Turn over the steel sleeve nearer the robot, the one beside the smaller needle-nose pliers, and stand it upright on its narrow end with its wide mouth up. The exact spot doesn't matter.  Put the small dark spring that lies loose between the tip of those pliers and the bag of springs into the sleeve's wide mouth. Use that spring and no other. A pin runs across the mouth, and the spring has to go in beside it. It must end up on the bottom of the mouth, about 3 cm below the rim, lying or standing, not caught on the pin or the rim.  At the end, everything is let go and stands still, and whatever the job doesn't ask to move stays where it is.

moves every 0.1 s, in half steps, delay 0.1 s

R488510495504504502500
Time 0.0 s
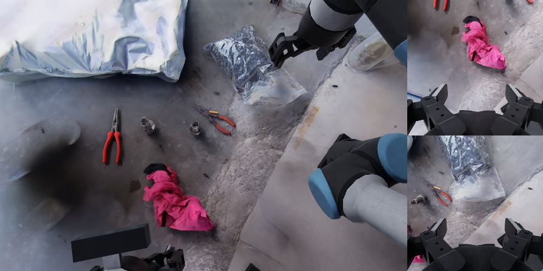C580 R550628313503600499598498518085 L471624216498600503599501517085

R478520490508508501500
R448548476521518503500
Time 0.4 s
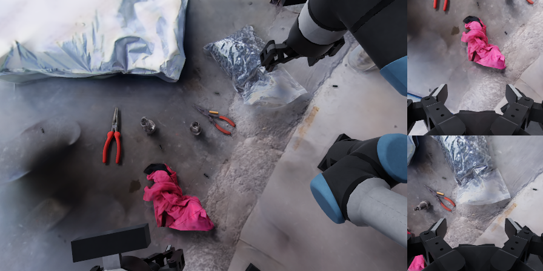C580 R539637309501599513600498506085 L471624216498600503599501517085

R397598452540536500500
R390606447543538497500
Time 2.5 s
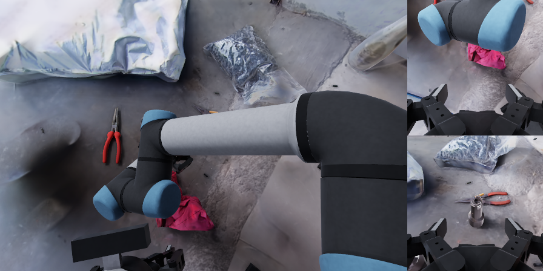C580 R482690282549562561578500437084 L471624216498600503599501517085

R534544539500500500473
R543556553499500498489
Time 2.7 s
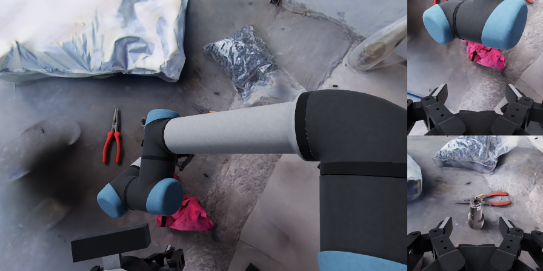C580 R484693285549562561578500437058 L471624216498600503599501517085

R546554553
R538546547
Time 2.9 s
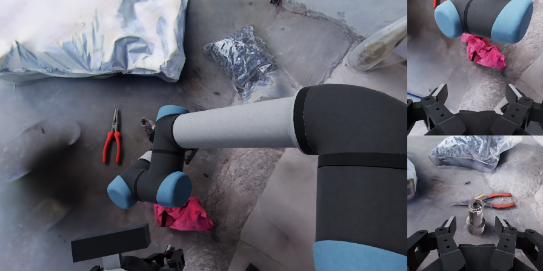C580 R489699290549562561578500437058 L471624216498600503599501517085

R526532530
R518524524
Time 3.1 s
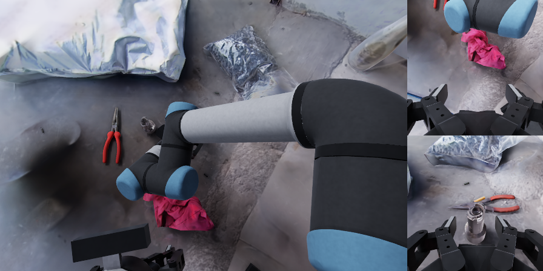C580 R491702293549562561578500437058 L471624216498600503599501517085

R509510511
R505506506
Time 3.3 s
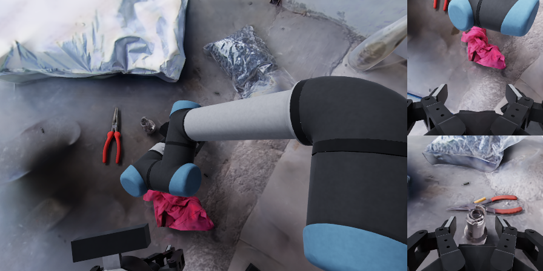C580 R492703294549562561578500437058 L471624216498600503599501517085

hold
hold
